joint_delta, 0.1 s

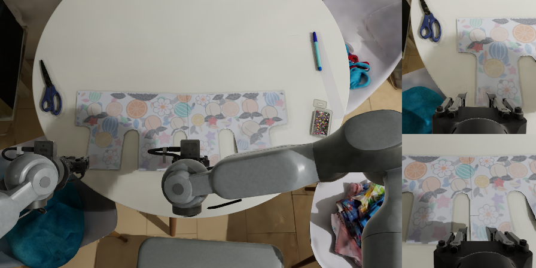R joints 15 80 -84 98 136 13 70, 435 75 50, 46 4 -89, 8 -100 0, 36. L joints 54 -14 8 -109 -96 32 -35, 416 376 50, 46 1 -89, 3 -100 0, 37. Camera 111 29 1058, 37 2 -93, 6 -100 0

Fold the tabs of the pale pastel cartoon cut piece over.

R497510506488506497504499 L493496506502494501493499
